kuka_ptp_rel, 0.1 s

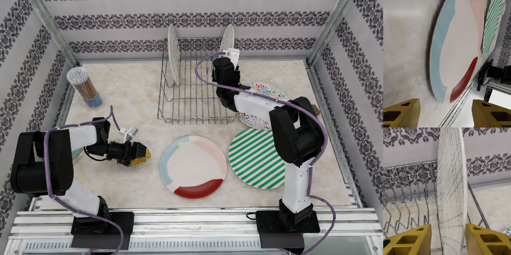R joints 27 116 79 14 33 16, 546 -130 180, 93 -14 -33, -17 -98 -6, 28. L joints 6 94 39 -42 58 8, 214 176 64, -2 -85 -53, 1 -53 85, 43. Camera -111 1 849, 50 1 -87, -1 -100 -1

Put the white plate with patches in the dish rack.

R: PTP_REL {A1 0.79, A2 -1.61, A3 -0.75, A4 -2.07, A5 0.44, A6 2.32}
R: GRIP(23.8)
L: GRIP(43.6)
